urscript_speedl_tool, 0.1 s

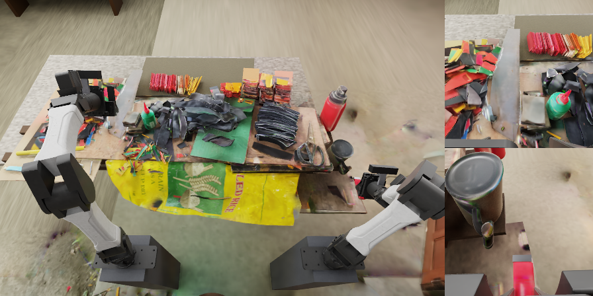R 588 965 401, 4 66 75, 100 2 -7, 22. L -419 697 590, 2 65 76, 100 0 -2, 74. Camera 879, 1 85 53, 100 -1 0

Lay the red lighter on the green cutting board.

speedl(in_tool([0.099, -0.033, -0.119, 0.24, -0.01, -0.13]), a=5) # right
rq_move(255) # right
speedl(in_tool([0.000, 0.000, 0.000, 0.00, 0.00, 0.00]), a=5) # left
rq_move(0) # left
